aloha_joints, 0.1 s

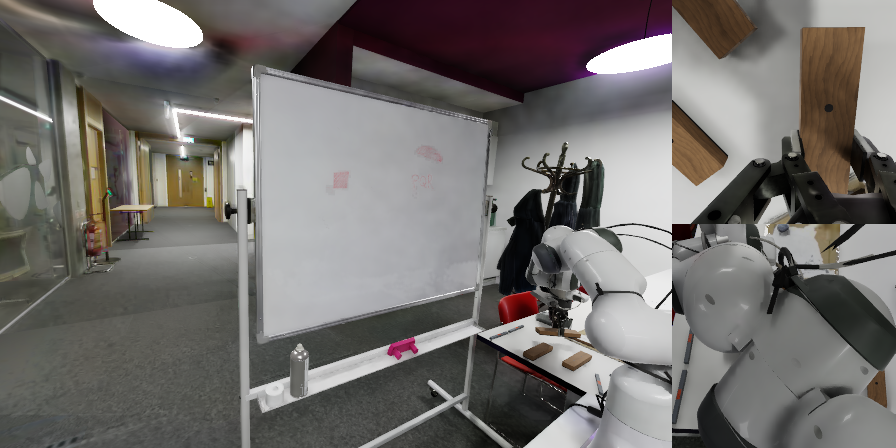R joints -34 57 -33 -80 33 126 54, 616 373 54, 0 -3 -100, 63 77 -2, 39. Camera -859 -121 665, 49 86 -13, 87 -49 4
[-0.590, 0.994, -0.575, -1.403, 0.570, 2.207, 0.943, 0.44]

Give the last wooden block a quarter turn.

[-0.641, 0.992, -0.483, -1.339, 0.504, 2.198, 0.585, 0.00]
